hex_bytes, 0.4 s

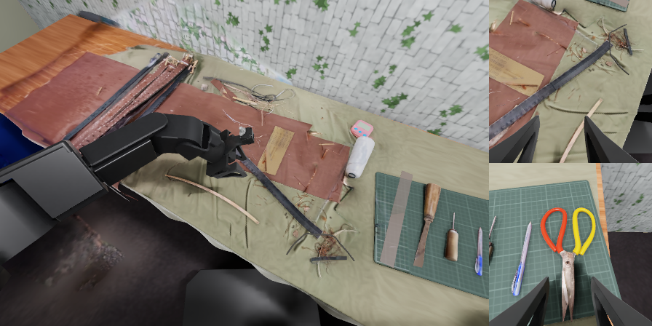R 720 567 7, 31 74 60, 89 -1 -45, 44. L -7 487 274, 65 76 1, 1 0 -100, 46. Base. Camera 665, 0 86 50, 100 0 0

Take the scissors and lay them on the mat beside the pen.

7D87AC6C883A7B88138E0800800800800800800868800800800
